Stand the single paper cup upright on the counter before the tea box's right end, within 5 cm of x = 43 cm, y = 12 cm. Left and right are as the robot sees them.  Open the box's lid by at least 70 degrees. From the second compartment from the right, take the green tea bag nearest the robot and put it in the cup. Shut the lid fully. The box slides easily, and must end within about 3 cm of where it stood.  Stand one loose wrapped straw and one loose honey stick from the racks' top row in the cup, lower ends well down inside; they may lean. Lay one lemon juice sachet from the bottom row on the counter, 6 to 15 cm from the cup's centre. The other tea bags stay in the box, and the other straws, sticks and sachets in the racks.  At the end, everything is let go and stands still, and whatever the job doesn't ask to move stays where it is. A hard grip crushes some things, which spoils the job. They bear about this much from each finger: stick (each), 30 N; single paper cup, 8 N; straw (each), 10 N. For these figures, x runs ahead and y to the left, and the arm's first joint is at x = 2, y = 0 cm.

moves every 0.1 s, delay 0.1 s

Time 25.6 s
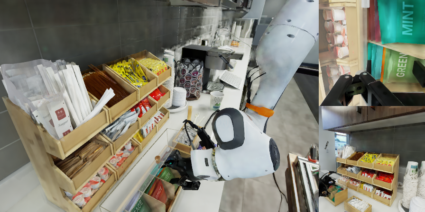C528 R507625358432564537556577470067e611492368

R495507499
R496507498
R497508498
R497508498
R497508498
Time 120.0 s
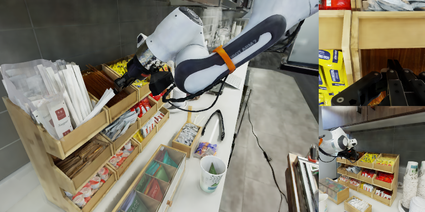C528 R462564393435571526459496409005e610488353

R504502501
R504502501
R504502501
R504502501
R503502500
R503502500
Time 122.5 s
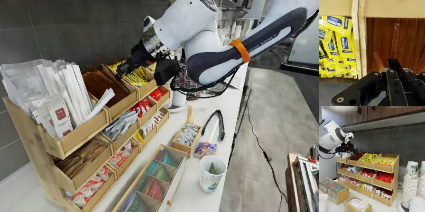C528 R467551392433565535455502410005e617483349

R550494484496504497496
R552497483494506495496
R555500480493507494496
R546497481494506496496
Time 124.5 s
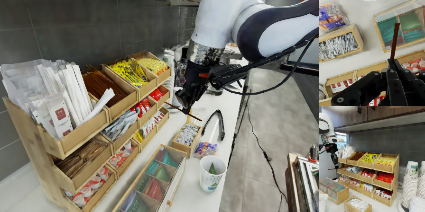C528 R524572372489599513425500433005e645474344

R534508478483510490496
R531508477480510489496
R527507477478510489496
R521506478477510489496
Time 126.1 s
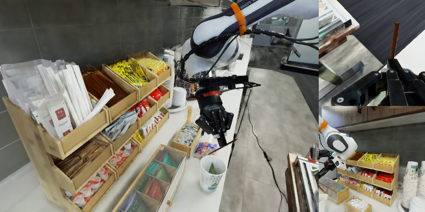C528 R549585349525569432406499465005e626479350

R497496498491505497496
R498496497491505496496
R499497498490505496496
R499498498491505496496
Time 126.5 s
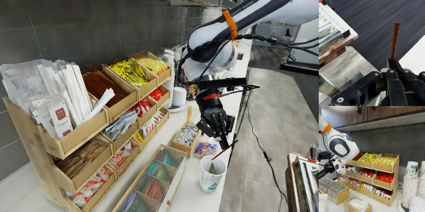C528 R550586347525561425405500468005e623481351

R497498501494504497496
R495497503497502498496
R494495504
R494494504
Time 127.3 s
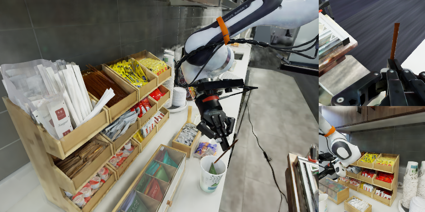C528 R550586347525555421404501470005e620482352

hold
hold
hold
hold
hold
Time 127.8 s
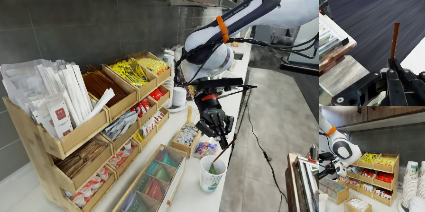C528 R550586347524555420404501471005e620482353

hold
hold
R499513502
R498527506
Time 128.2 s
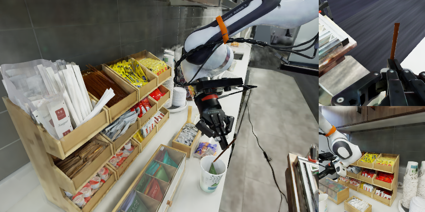C528 R550586347525555420404501471005e619483353

R497539509
R495548512
R494549514
R494544514500500503496
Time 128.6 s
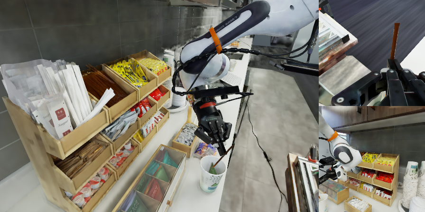C528 R550594348526554420404504472005e614485354

R494537514500500504496
R495525512500500504496
R495520510501500504496
R495517509501500504496
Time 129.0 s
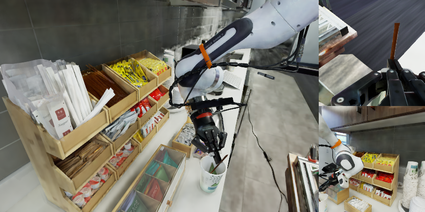C528 R549604350526553420404504472005e607490355

R495517508501500504496
R496517508501500504496
R497517508501500504496
R497516507501500504496
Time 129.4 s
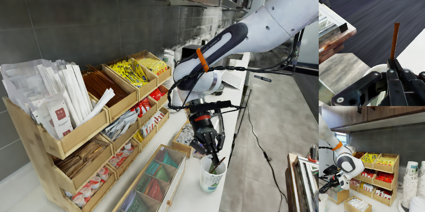C528 R549607352526554420404504472005e605491356

R497515507500500504496
R497514507500500504496
R497512506500500504496
R497509505501500504496
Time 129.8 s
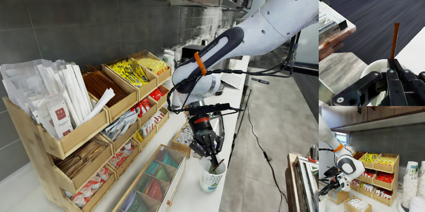C528 R548610352526554420404504472005e603493356

R497507504501500504496
R497506504501500504496
R498505504501500504496
R498505504501500504496
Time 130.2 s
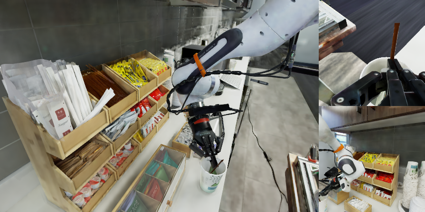C528 R548611353525554420404503472005e603493357

R499504503500500503496
R500503502
R501502500
R502501499
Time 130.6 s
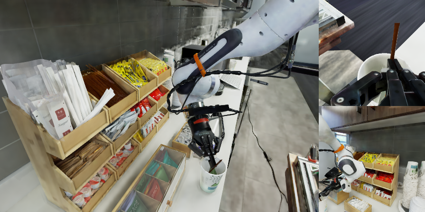C528 R547612354524555420404501472005e603494357

R502501499
R502500499
hold
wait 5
R500499500501500500516
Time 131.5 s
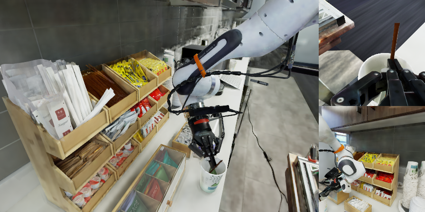C528 R548612354524554420404501472005e603494358

R500499500501500500516
R500499500501500500515
R501499499500500500505
hold
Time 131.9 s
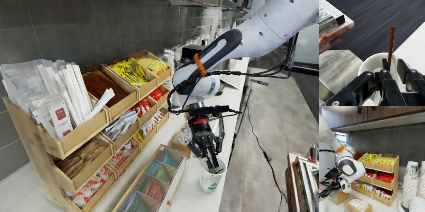C528 R548612354524555420404501472021e603494358

hold
hold
hold
hold
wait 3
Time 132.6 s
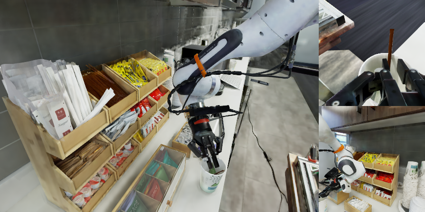C528 R548612354524555420404501472020e603493358

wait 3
R500483500
R500465500
R500449500
R503438500
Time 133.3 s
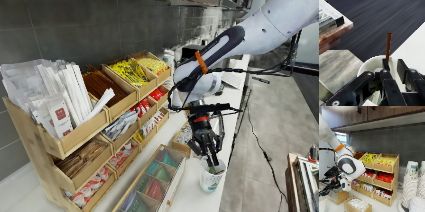C528 R547608353523555420404499472020e605492357

R505452501
R506470501
R507487501500499497500
R507498500499499496500
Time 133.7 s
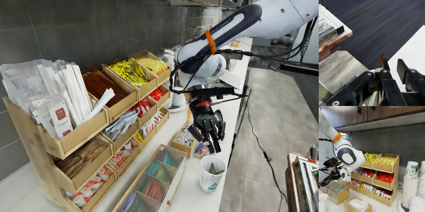C528 R546595353522556420404498472020e613486356

R505501501499499497500
R502501502
R499501502
R498501502
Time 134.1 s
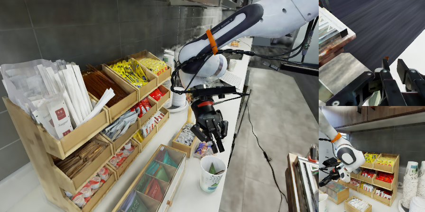C528 R548594353523555420404500472020e613486356

R497501502
R497500502
R497500502
R497500502
R498500501
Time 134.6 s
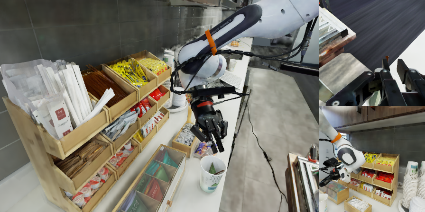C528 R548595353524555420404500472020e613487356

hold
hold
hold
hold
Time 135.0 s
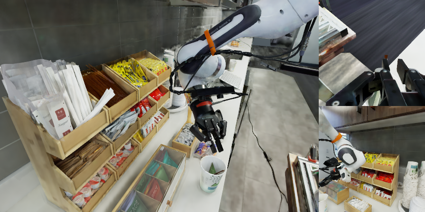C528 R548595354524555420404500471020e612487356

R494499500500502500500e501500500
R478495499500507501500e500501502
R453489499499515503500e498502505
R425480500497525506500e497504509
R402471505494533507500e496506513
R388461513491538508500e495507516
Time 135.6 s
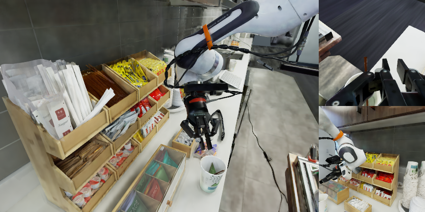C528 R534590353511554416401497486020e612487357

R382449522487542507500e495509519
R383440532483543506500e495510520
R390433540479542505500e496510521
R403431545477539504500e497510520
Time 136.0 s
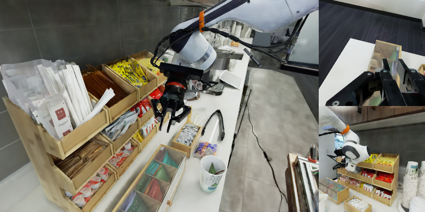C528 R501574358472542414404491527020e611489361

R419436546477534503500e498509519
R438446542480527502500e499507516
R457463533485519501500e499506512
R474481522491513500500e499504508
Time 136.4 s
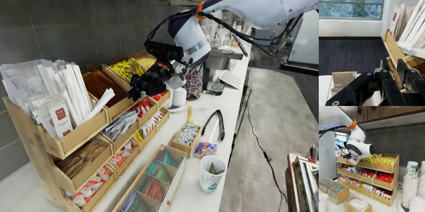C528 R478554369444522420417497556020e610491365

R484493514495508499500
R489499509497506499500
R491500507498505499500
R492500507498505500500
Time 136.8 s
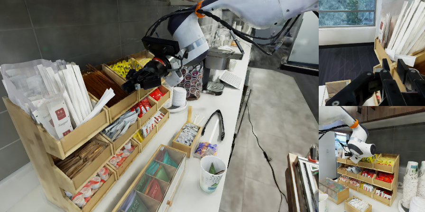C528 R475551371441518421420500560020e610492367

R492500508499505500500
R495500507499504500500
R497500505499503500500
R499500502
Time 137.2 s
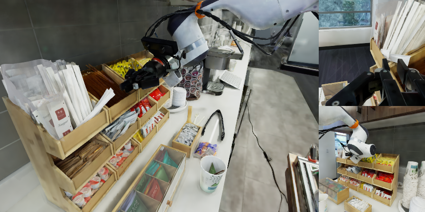C528 R473551373438517423422500563020e610492367

hold
hold
hold
hold
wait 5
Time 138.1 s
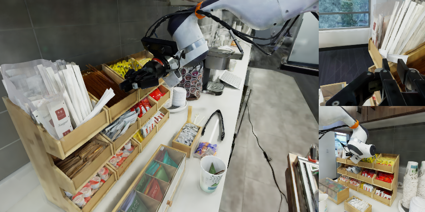C528 R473551374437517424423501564020e610492367

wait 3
R494501491
R488502485
R485504480
R487505483
R487506485
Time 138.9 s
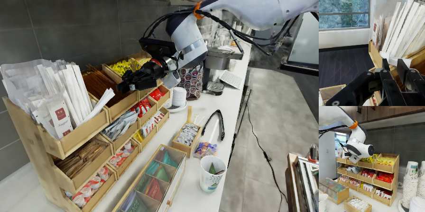C528 R471551370437517424423501564020e609492366

R488506489
R489506491
R489505492
R488505492
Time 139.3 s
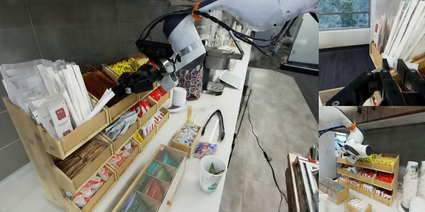C528 R469552366437517424423501564020e608492365

R488504492
R488504492
R488503493
R489503496
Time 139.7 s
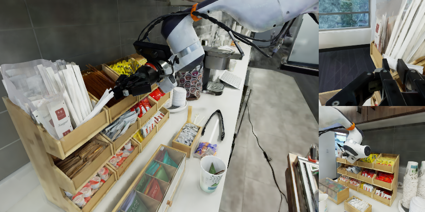C528 R467553364437517424423502564020e608493365

R490502498
R491502500
R491501500
R492501500
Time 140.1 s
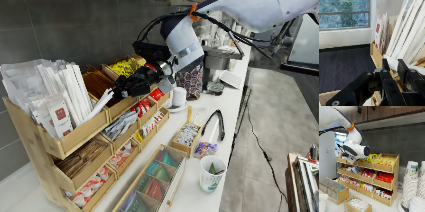C528 R467553363437517424423502564020e607493365

R492501500
R494502500
R497501501
hold
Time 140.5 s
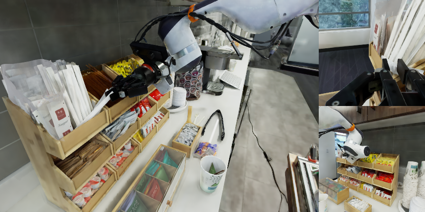C528 R465553363437517424423501564020e606494365

hold
hold
R502500500
R502500499
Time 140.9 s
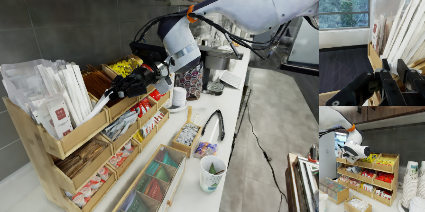C528 R464553363437517424423500564020e605495365

R502500499
R502500499
R502500499
R502499499
R502499499
R502499499
R502499499
R502500499
R502500499
R502499499
R502499499
R502500499
R502500499500500500482
R502499499500500500482
R502499500500500500485
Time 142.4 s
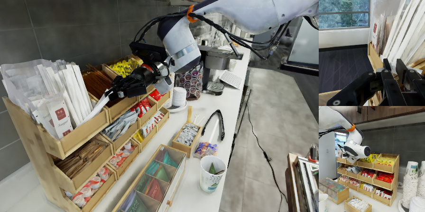C528 R464554363437517424423500564012e605495365

R502499500500500500495
hold
hold
hold
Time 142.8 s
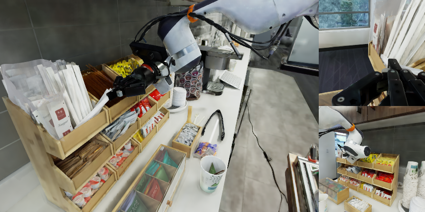C528 R464553363437517424423500564002e606494365

hold
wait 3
R508492509
R515484519
R522477527
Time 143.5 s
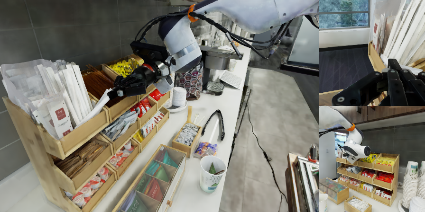C528 R465553364437517424423500564002e606494365

R527473531
R534475528497499500498
R539477523495498501498
R539482518494498502498
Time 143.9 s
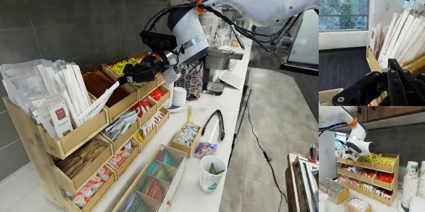C528 R472544373436514424423498564002e611491366

R542494508497498499498
R544504499500498498498
R547511491503497496498
R538511490504497497498
